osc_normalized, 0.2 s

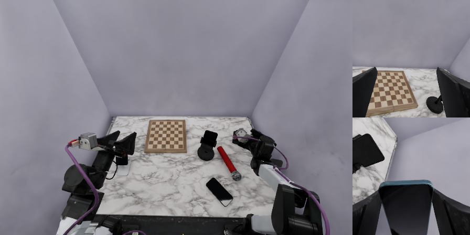R 426 -422 201, 96 -12 -24, 16 -47 87, 71. L 266 226 433, 92 -24 31, -34 -88 33, 87. Camera -87 21 884, 70 0 -71, 0 -100 -1

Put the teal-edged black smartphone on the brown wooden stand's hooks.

[-0.265, -0.014, -0.082, -0.330, 0.214, 0.158, -0.29, 0.000, 0.000, 0.000, 0.000, 0.000, 0.000, -1.00]
